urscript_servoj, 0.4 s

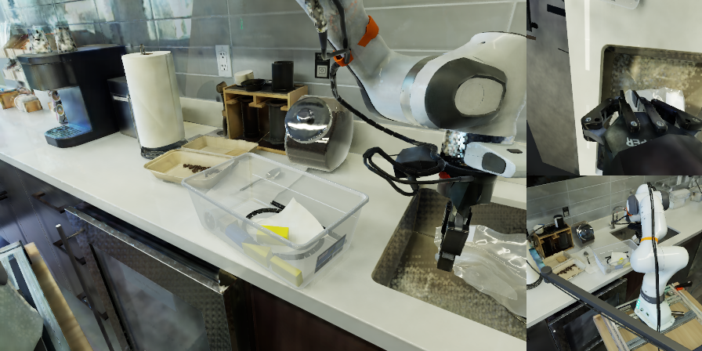R joints -19 52 -12 -84 3 127 45, 577 -342 32, -19 -4 -98, 94 27 -19, 24. Camera 81 -439 419, 61 65 -45, 71 -70 -6
servoj([-0.3343, 0.9050, -0.2055, -1.4727, 0.0477, 2.2252, 0.7768])
rq_move(187)

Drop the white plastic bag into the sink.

servoj([-0.3553, 0.9319, -0.1937, -1.4317, 0.0600, 2.2198, 0.7526])
rq_move(254)
